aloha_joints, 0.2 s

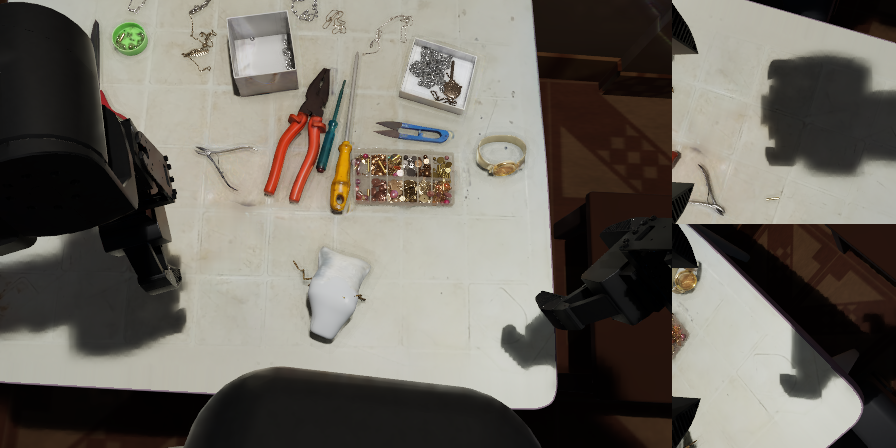R joints -81 -84 81 -139 66 -70 29, 270 -254 141, 18 18 -97, -71 71 0, 94. L joints -119 51 -114 -131 -68 -76 -13, 283 208 159, -1 -1 -100, 95 31 -1, 94. Camera 144 7 863, 22 1 -97, 5 -100 0
[-2.077, 0.887, -1.987, -2.278, -1.183, -1.335, -0.221, 1.00, -1.419, -1.471, 1.405, -2.430, 1.160, -1.221, 0.513, 1.00]

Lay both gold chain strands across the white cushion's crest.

[-2.117, 0.904, -2.028, -2.289, -1.214, -1.319, -0.178, 1.00, -1.419, -1.471, 1.405, -2.430, 1.160, -1.221, 0.513, 1.00]
